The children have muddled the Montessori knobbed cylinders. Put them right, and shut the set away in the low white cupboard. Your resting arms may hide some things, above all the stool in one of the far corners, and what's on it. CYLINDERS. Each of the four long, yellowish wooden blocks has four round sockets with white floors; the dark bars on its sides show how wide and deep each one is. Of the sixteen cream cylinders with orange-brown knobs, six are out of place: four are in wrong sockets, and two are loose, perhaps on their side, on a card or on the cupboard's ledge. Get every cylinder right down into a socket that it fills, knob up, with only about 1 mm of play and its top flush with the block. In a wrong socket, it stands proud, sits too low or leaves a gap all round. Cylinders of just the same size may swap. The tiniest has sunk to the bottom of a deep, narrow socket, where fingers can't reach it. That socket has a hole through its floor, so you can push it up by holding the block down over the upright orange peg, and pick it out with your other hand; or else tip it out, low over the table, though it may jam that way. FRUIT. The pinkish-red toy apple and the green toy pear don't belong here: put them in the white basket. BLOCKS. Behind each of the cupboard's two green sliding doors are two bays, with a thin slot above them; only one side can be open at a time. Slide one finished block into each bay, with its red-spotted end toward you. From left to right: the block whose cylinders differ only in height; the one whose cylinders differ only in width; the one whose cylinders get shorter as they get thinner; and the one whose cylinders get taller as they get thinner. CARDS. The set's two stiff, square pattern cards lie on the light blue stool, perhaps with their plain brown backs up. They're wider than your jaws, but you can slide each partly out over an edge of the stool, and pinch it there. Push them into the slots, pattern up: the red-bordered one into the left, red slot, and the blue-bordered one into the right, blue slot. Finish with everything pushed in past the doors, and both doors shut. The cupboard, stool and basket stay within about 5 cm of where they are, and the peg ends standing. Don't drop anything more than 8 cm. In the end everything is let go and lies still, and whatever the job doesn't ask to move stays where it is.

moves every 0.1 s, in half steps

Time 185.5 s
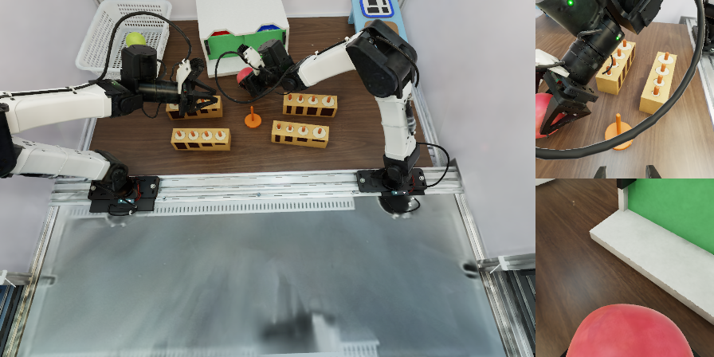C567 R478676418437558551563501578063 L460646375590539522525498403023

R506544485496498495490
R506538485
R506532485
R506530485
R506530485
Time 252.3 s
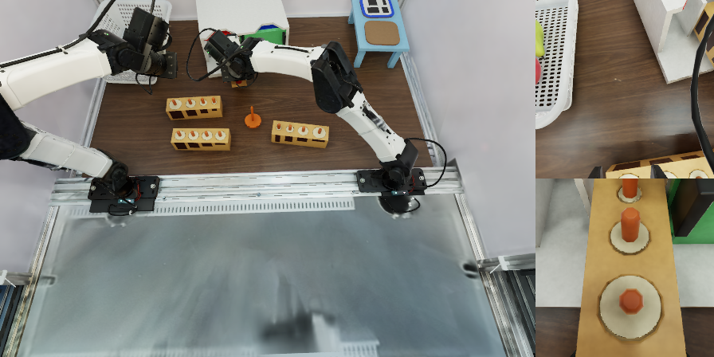C567 R469676428486574566598502518052 L423647403496573568599510495029

R498520491
R498520494
R497516497
R497512500
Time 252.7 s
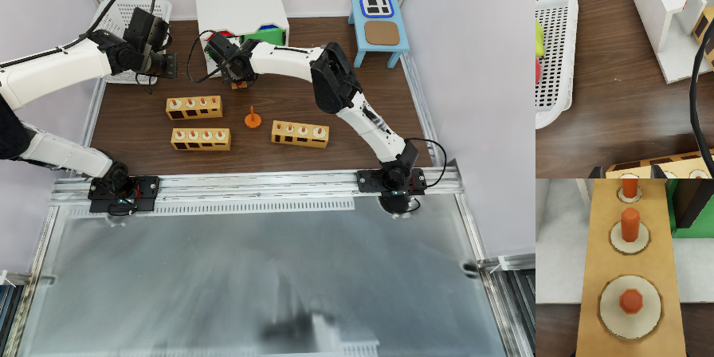C567 R469677427487574566598502517052 L423647403496573568599510495029

R497510500
R497510500
R497510500
R497510500
R499510498
R499510498
R500510500
R502510499
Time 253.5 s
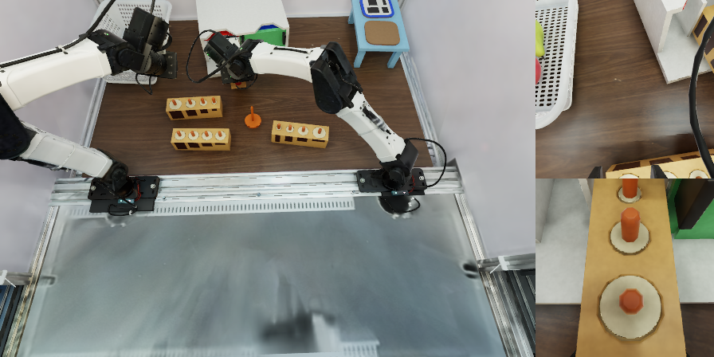C567 R469677427486574566598503517052 L423647403496573568599510495029

R503510500
R503510500
R503510500
R503510500
R503510500
R503506500
hold
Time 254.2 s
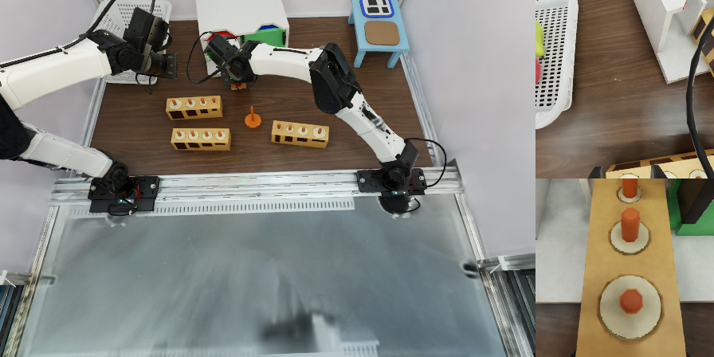C567 R469678427487574566598502517052 L423647403496573568599510495029

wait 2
R500504500
R500510503
R500514506
R499520508
R499520508
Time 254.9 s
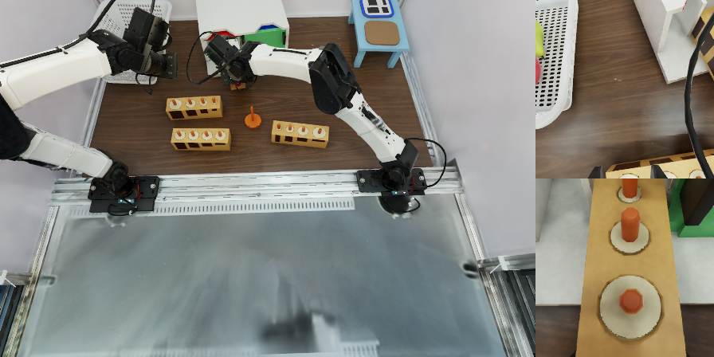C567 R468679427486574566598503517052 L423647403496573568599510495029

R499518511
R499516514
R497514518
R499514517
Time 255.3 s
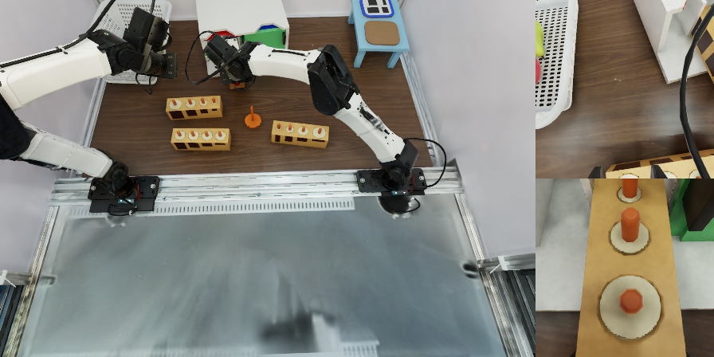C567 R467679428486573567599503517052 L423647403496573568599510495029

R500514516
R502514512496498498490
R502514506494496500490
R502514506494496500490
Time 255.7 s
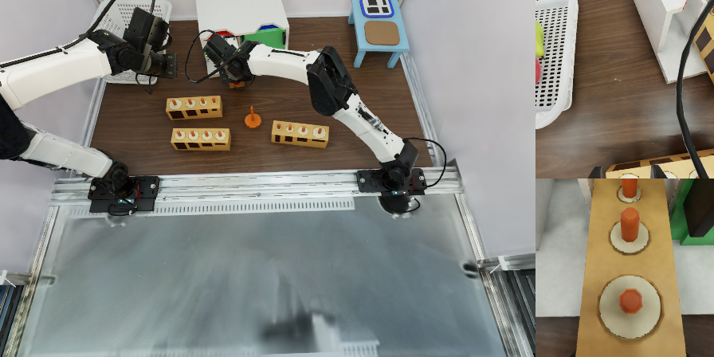C567 R467679429487572568599503516052 L423647403496573568599510495029

R502514506494496500490
R502514506494496500490
R502514506494496500490
R501514504494496500490
R503512503
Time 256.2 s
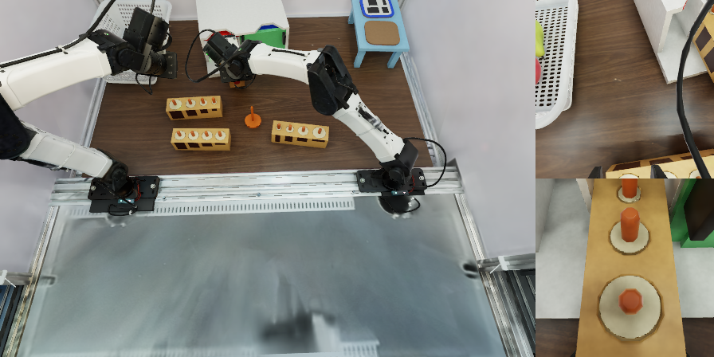C567 R467679430486573567598503517052 L423647403496573568599510495029

R501512502
R500514500
R500512500
R502512499497500497517
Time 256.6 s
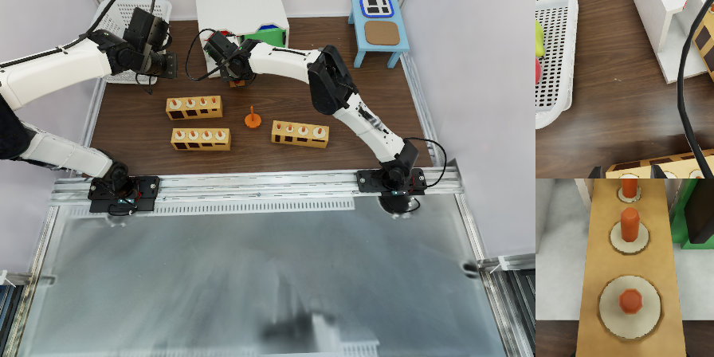C567 R467679430485573567598503518052 L423647403496573568599510495029

R500512497497500497517
R500514494497500497516
R505506493
R506492495
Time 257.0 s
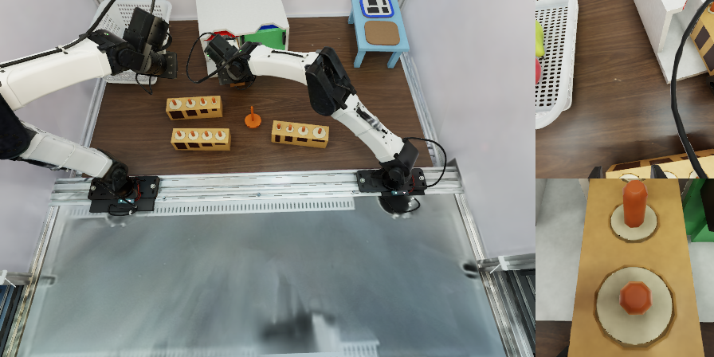C567 R467682430485574565598504518068 L423647403496573568599510495029

R505486496
R505486496
R509462479
R510436465
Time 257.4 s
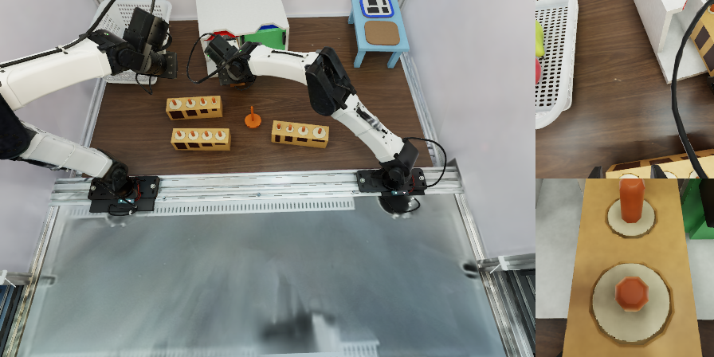C567 R468683430486575564598502518068 L423647403496573568599510495029

R512426464
R514404452
R518394443505502503500
R527400436
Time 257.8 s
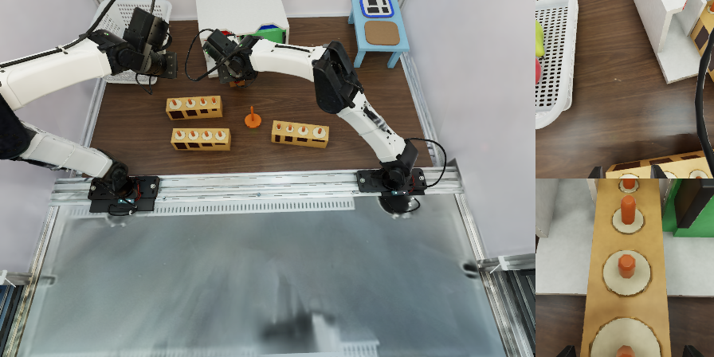C567 R469673424486575564598501520068 L423647403496573568599510495029

R544416431504502502500 L517510501499498498500
R558434433503502503500 L534520503
R571450432503500503500 L546530505497496497500
R545456457506502508500 L539520506499496496500
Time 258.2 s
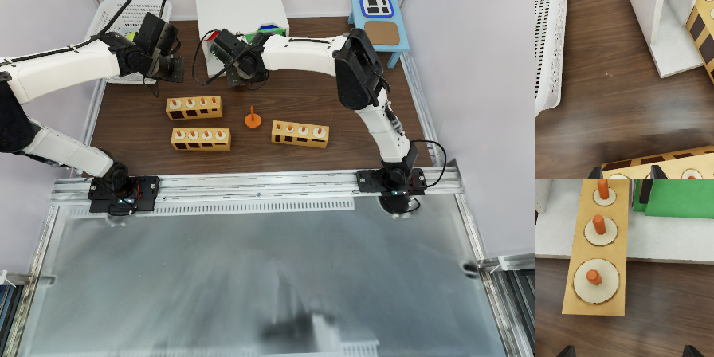C567 R479666413488577562598498521068 L427651403497575565599510493029

R539454459509500511500 L543516511502490493490
R537454454507498512500 L551514514505488493490
R556460440506498508500 L568524516505486493493
R540456454508498509500 L554520512503488495500
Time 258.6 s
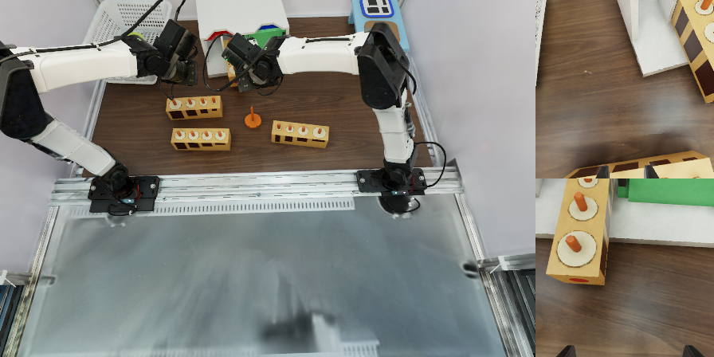C567 R487662405486577562597499523068 L436657404497577564599509495021

R538452455507498512500 L550520513505486493493
R542458454506498510500 L551518514506484492493
R561468441505498506500 L564524517506482492495
R545470451504498505500 L552520512505486496500
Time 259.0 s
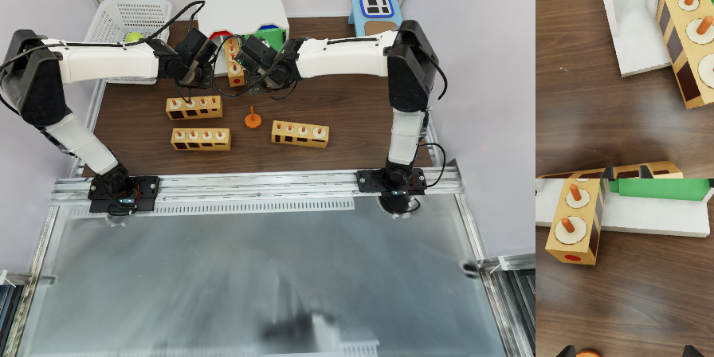C567 R494658398483576563597500526068 L445662405496577564600506499015

R543466451505496506500 L550522510505484496495
R547468450505496506500 L549520511506482495495
R566478439503496503500 L561526514507480496500
R553478451 L548524507506484498500
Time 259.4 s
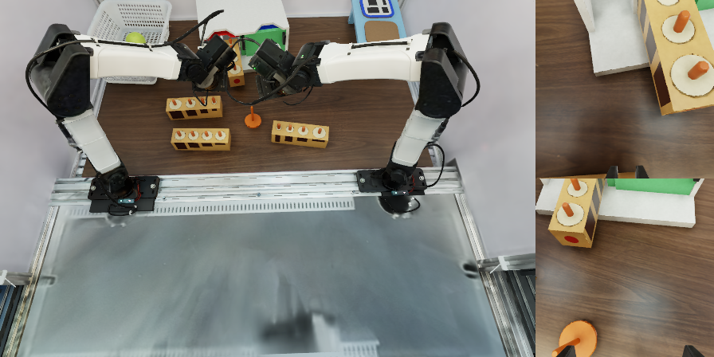C567 R501653390479575563596502529068 L454667406494577564600504504010

R551474452504496505500 L546526508506482498500
R554482449503496500500 L545524510506480498500
R565490443500494497500 L553524513509480498500
R554490452 L541524505506484500500
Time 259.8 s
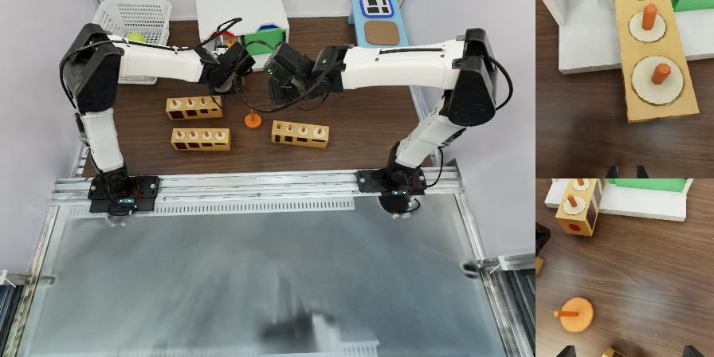C567 R508649383475574563594504533068 L464672408493575565599501510010

R549490462502496499500 L524526504504486505500
R544500466 L511520509504486505500
R543508467500498494500 L510518515504486505500
R537506472500498494500 L505518512504488505500
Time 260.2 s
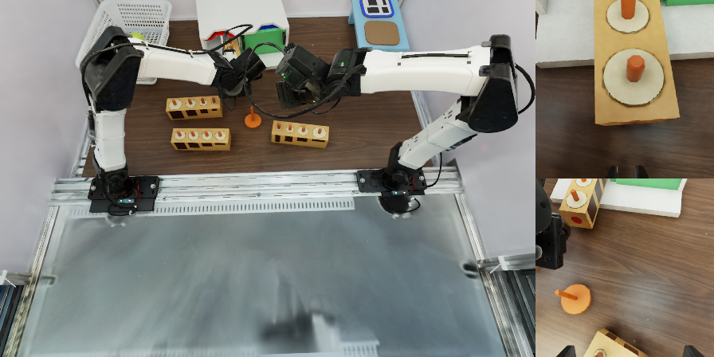C567 R513646378473574562593505536068 L469676410491575566599499515010

R527506483 L496516511502492506500
R522510489 L491512511504494507500
R518514493 L490508513504496507500
R516514494 L491506518504496505500
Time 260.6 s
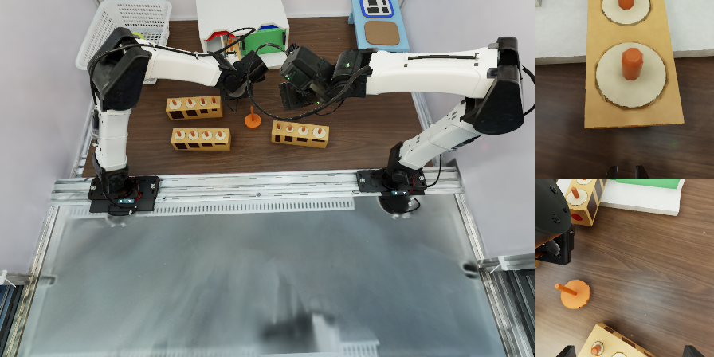C567 R514646377472574562593504536068 L469678410489575565599500516010

R515512496 L493506519504496505500
R515512496 L491504521504496505500
R512510495 L490502519504496505500
R509504498 L489500515502498506500
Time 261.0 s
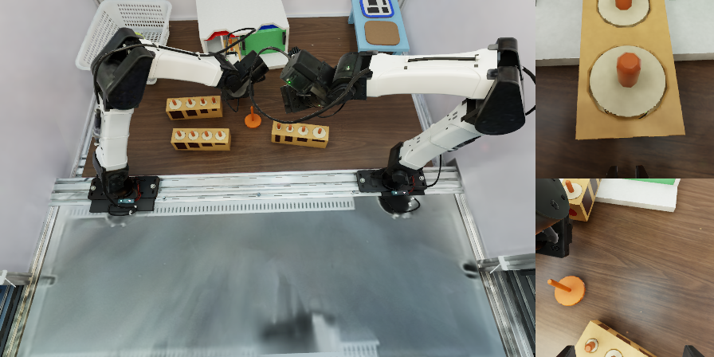C567 R516647377474574562593503536068 L469679412489575565599499517010

L489498512502498506500
L489498509502498506500
L489498509502498506500
L489498509502498506500
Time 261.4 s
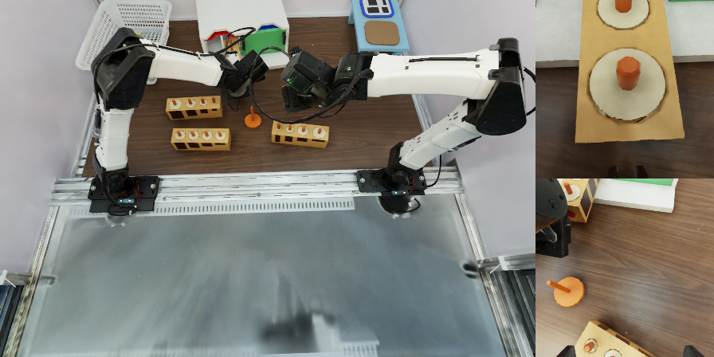C567 R516647377474574563594503535068 L469679412489575566599499517010

L490498506502498506500
L491498505502498506500
L493500501
L496502498
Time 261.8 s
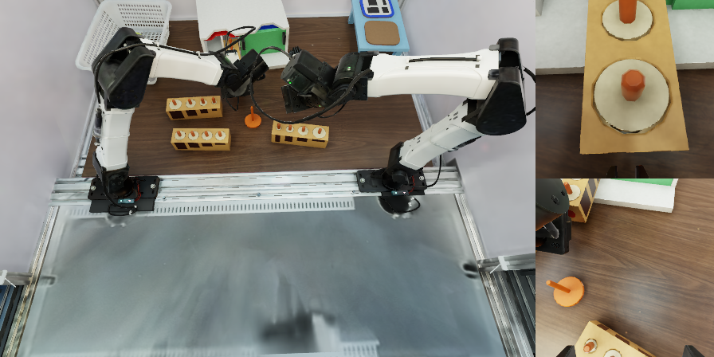C567 R516647377474574563594503535068 L469679414488573567598501518010

L495502497
L497502497
L499502496
hold
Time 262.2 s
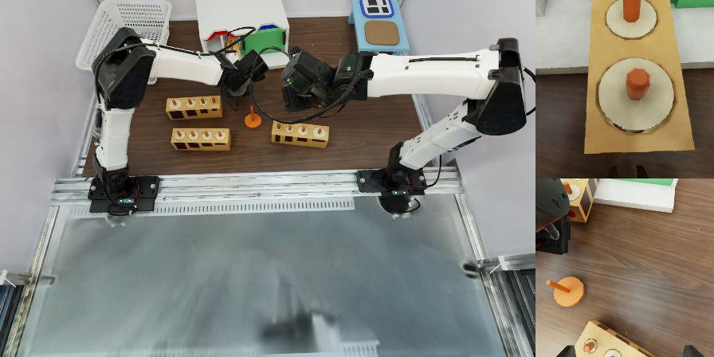C567 R516647377474574563594503535068 L468679413487574566598502518010

hold
L499500514
L498500528
L492498553
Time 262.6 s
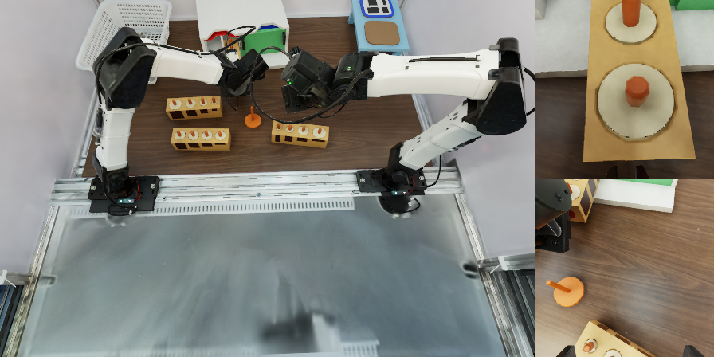C567 R516647377474574563594503535068 L468679415486573566598503518010

L488498573
L488498583
L489498590
L491498591498504494500
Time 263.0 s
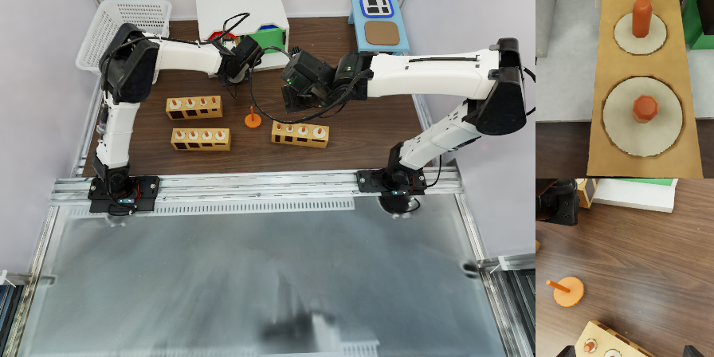C567 R516647377474574563594503535068 L465679426483573566598504520010

L495496590498506494500
L496496589498506494500
L497498586498506494500
L497500586498506494500
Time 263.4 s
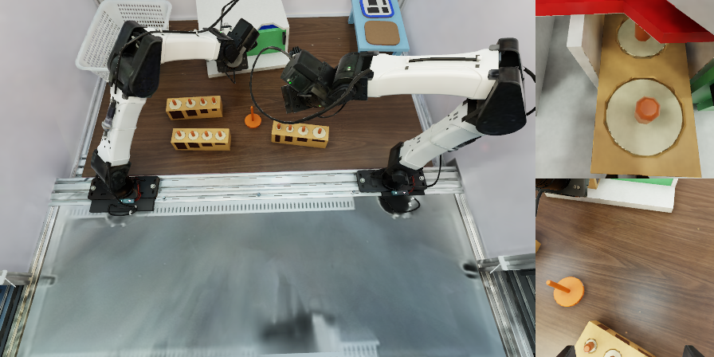C567 R516647377474574563594503535068 L463678440483573567598504520010

L495500585496506495500
L496500582496506495500
L495500578496506495500
L497502549496506495500
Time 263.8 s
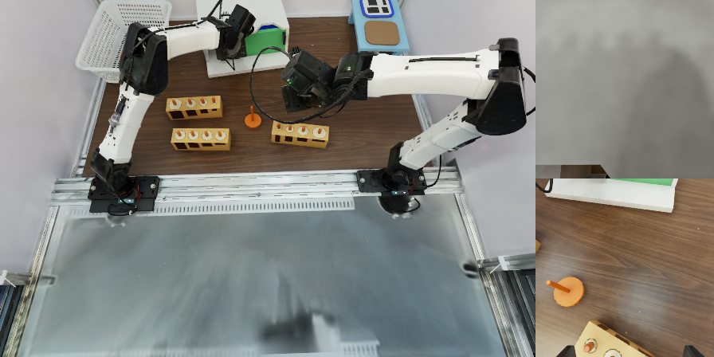C567 R516647377474574563594503535068 L461678453483573567598504520010

L501502523496506495500
L500502516499504493500
L500502516501502492500
L505490488501502492500
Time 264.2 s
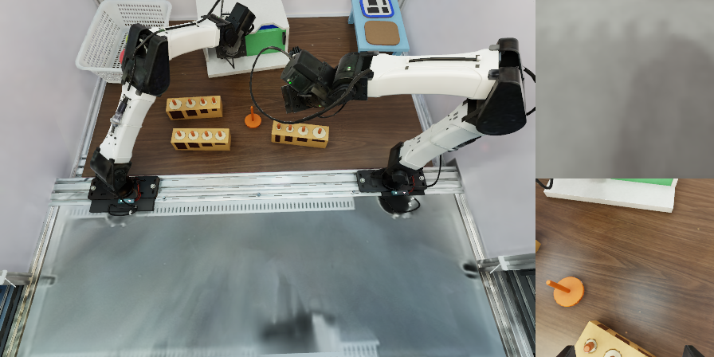C567 R516647377474574563594503535068 L461678454484574565598506518010

L511478460501502492500
L511478457501500492500
L517444431502502490500
L529414416507500489500
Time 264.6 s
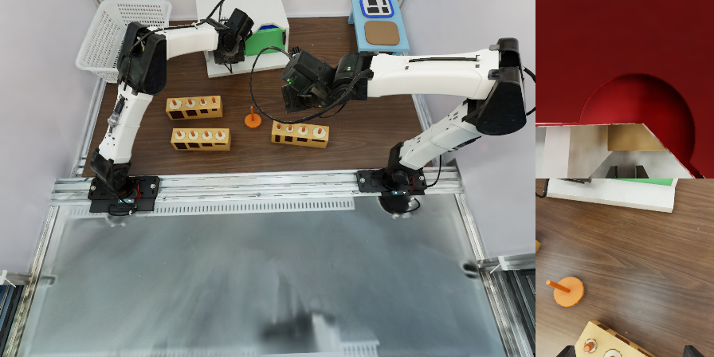C567 R516647377474574563594503535068 L459681449483576563598508518010

L535398405507502489500
L538388411511500488500
L521416441508498491500
L499454462505496496500
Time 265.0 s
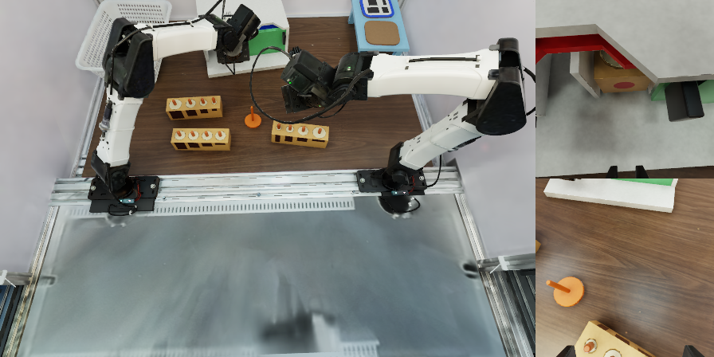C567 R516647377474574563594503535068 L466668438488574566599502515010

L490480479
L489488483
L491484486
L494484487
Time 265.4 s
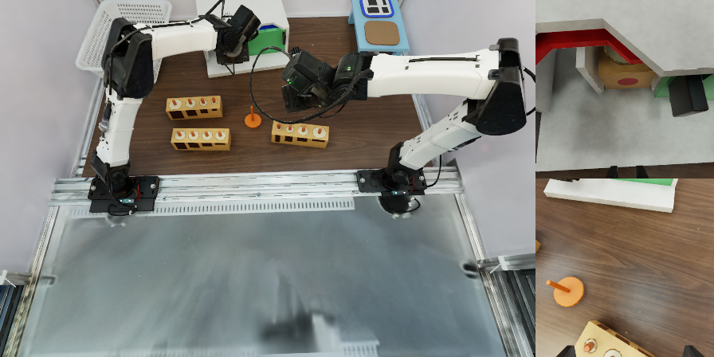C567 R516647377474574563594503535068 L465668437487575565599504516010

L495482488
L498478491
L502478496
L502488499
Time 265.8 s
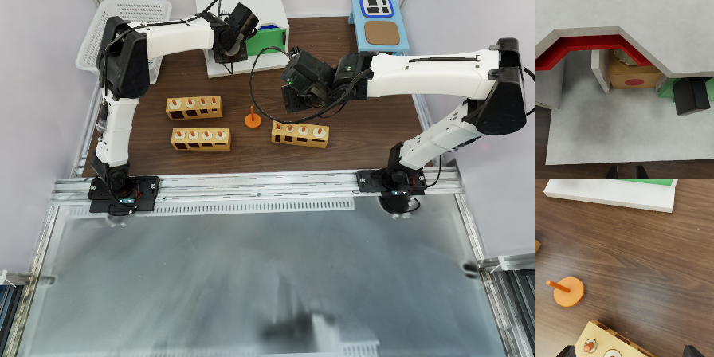C567 R516647377474574563594503535068 L464665436487574566598502518010

hold
L502510499
L502510499
L502510499
L503508500
L503508500
L503506500
L503506500
L503506500
L503506500
L503506500
L503506500
L503506500
L503506500
L503506500
R520502517499504498495 L501506502
R541502536497508497495 L501504502
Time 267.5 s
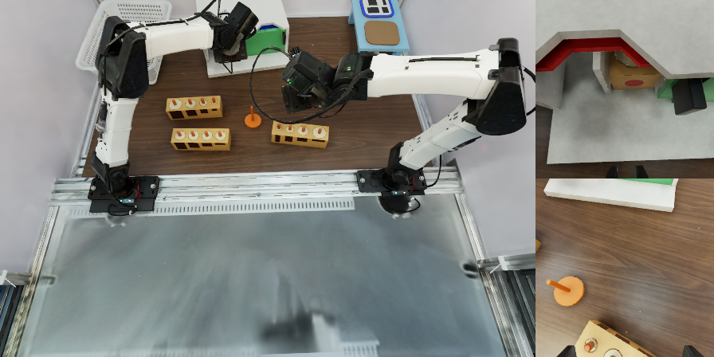C567 R517648377475574562594503535066 L464665436487574566598502518010

R562502552496514495487 L501504502
R574496563495516497491 L501504502
R573490559496514498494
R572492555495512497491
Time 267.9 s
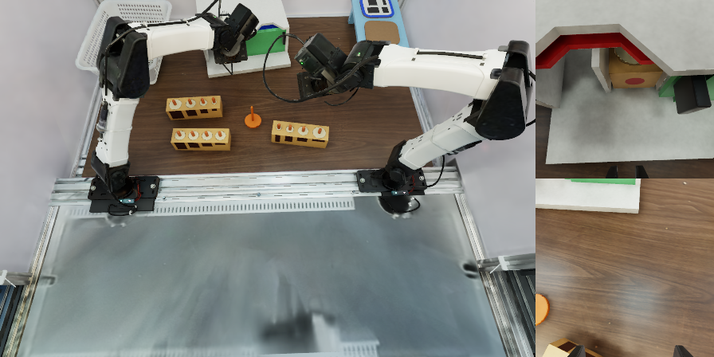C567 R528648387483576562597502524054 L464666436486574566598503518010

R571496553496512495491
R571498553495512497493
R570498556495512497490
R570496556495512497490
